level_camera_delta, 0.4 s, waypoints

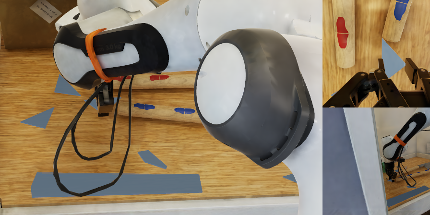R -5 831 685, 4 100 2, 18 2 -98, 37. Camera 870, 11 77 63, 99 -14 0

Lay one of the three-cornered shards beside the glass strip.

R538470539521560493463
